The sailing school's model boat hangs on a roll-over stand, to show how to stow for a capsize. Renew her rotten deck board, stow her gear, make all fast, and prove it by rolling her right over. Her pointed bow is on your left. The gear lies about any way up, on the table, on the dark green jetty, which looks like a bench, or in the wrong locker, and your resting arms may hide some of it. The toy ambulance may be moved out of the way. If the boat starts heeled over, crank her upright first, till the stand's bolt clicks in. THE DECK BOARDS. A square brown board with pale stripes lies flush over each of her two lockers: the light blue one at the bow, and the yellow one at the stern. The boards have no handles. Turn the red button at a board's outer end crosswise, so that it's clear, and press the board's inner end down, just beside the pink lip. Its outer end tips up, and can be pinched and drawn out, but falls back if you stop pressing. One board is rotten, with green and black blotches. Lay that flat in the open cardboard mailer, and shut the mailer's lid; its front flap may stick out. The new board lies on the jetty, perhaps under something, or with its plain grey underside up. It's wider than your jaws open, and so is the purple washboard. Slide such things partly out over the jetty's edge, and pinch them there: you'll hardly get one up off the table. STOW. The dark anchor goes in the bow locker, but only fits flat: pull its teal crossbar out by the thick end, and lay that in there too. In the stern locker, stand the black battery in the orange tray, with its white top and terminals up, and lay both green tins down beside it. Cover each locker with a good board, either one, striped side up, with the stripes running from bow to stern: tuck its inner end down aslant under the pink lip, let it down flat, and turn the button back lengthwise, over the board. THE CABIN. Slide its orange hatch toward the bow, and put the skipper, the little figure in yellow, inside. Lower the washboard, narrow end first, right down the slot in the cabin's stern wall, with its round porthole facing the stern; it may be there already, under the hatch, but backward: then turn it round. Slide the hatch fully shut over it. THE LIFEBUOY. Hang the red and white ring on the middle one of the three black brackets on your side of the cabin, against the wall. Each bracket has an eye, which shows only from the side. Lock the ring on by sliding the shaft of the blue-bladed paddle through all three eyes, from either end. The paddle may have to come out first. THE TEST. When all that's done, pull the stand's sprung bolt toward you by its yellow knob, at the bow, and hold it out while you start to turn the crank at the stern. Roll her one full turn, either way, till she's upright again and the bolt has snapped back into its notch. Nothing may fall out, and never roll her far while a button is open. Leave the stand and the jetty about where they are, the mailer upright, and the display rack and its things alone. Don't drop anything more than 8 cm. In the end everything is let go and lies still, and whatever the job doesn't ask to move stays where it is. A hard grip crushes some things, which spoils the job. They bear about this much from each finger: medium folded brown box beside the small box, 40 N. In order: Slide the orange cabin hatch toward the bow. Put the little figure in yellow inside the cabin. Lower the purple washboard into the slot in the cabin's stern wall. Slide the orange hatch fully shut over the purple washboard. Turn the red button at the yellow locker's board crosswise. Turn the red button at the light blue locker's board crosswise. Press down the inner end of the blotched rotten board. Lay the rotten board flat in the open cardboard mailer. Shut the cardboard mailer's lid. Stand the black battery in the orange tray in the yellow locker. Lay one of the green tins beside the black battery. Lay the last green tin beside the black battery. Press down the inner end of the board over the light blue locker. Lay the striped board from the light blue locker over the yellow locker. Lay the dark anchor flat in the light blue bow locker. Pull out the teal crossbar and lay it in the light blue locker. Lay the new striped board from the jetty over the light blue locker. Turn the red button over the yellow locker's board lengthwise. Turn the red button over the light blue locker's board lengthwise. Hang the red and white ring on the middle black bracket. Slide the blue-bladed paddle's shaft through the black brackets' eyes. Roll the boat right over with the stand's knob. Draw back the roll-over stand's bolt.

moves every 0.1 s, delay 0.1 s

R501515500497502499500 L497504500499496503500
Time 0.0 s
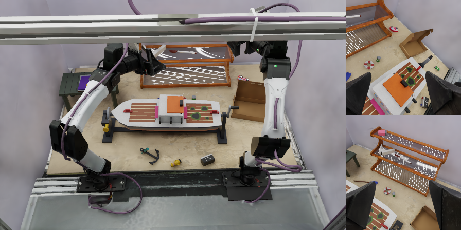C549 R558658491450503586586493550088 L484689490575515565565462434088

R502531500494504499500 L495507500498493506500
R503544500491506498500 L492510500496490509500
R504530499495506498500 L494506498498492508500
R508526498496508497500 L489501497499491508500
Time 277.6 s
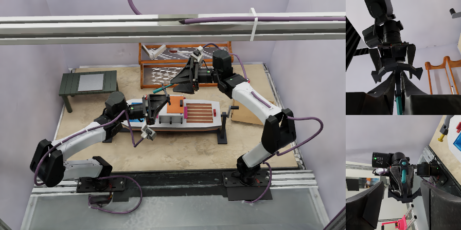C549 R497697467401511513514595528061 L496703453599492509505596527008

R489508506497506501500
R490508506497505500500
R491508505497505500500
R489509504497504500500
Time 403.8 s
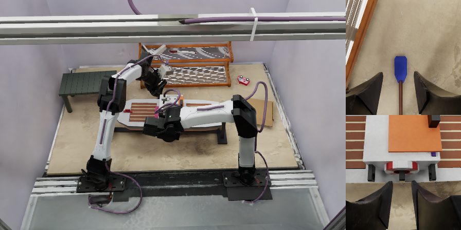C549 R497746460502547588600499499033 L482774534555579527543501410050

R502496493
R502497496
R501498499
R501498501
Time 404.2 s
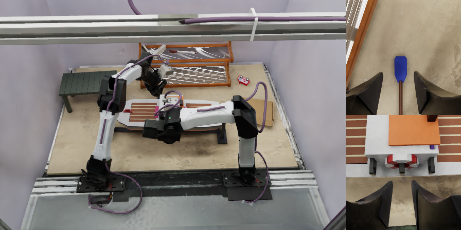C549 R497746458501547588600501499033 L482774534555579527543501410050

R501498501
R500498502
R500498502
R500498501
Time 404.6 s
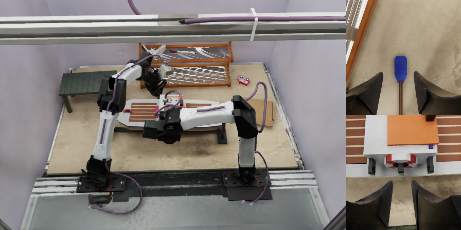C549 R497746458501547588600501498033 L482774534555579527543501410050

hold
hold
hold
hold
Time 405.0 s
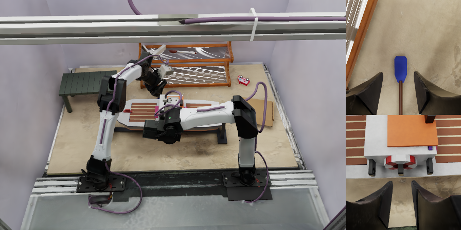C549 R497745458502546589600501498033 L482774534555579527543501410050

hold
R508501494502493497500 L499507500500500498500
R515502488505485495500 L499515499501500497500
R524503482507479492500 L499522499501501496500
R526497480509475493500 L501522499502501494500
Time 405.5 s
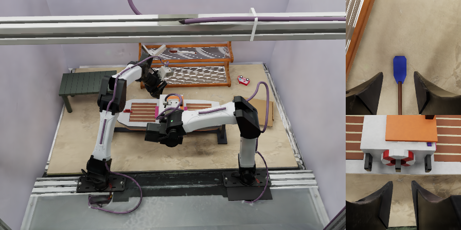C549 R500748456498545590600496505033 L482778533555579526543500410050

R521490482510475495500 L503512505505501494500
R519493483510475495500 L504507508505501494500
R517497484510476493500 L505502508505501495500
R515499486509479493500 L506500507504501495500
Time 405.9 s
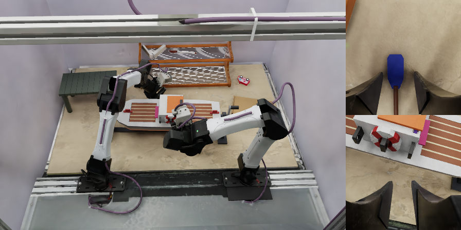C549 R508746449478538590595489529033 L481785532556578526543499410050

R512499488508482494500 L504504504503501496500
R507500493506488496500 L503504502501501497500
R506502494504490496500 L502503502
R506503495504491496500 L503501502
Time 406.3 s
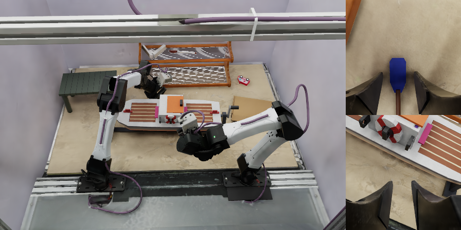C549 R512745445465534587589482543033 L481785533557577528543501410050

R508505494503491496500 L503501502
R509505494503491497500 L503501502
R508504494503491498500 L503501502
R507505494503491497500 L502501502
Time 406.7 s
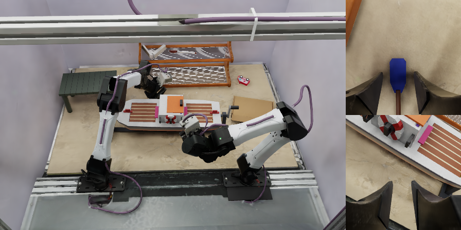C549 R514745443459532586584477549033 L482785533558577528543501410050

R506505495502492498500 L501502501
R503505497501495498500 L500503500
R501506499500496499500 L500503499
R500507499 L500504498
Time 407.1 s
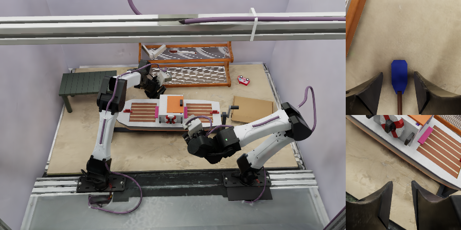C549 R516744442455530584581474553033 L482785534560575529543501410050

R500507499 L500504498
R500507499 L500504498
R499506499 L500503498
R498504498 L500502498
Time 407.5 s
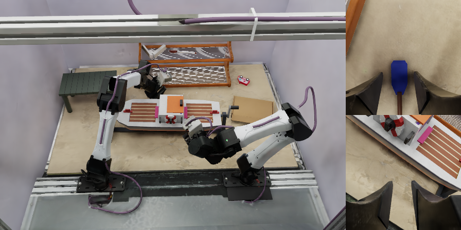C549 R516745442454530584580473553033 L482785534560575528543500409050

R498503498
R498502498
R499502499
hold
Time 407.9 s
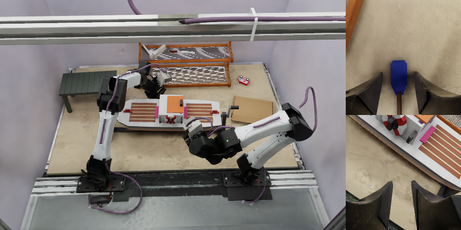C549 R516746442453530583579474555033 L482785534560575528543500409050

hold
hold
hold
L499501500500500500460
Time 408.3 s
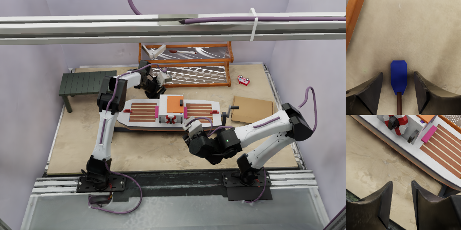C549 R516746442452531582579474556033 L482785534560575528543500409050

L499500500500500500460
L499501500500499501461
L499501500500500501476
L499500500500499501476
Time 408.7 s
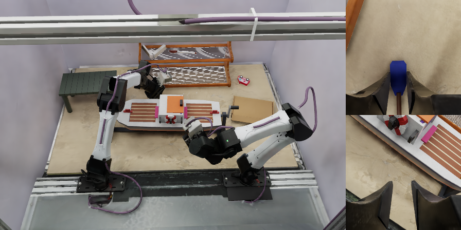C549 R516746442452531582579474556033 L482785534560575528542500409025

L498501500500499501476
hold
L498500500
L498500500
L498501500
hold
L498501500
L498493500
L498485500
L498477499
L498469498
L499456496
L501442495
L503442499503500499490
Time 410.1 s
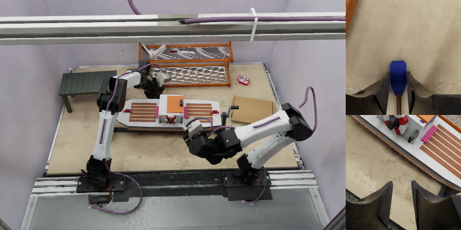C549 R516746442452531582579474556033 L481785532558578525543497410025

L504444504506500497490
L506451506507501497490
L506460506507501497490
L506464507506501497490
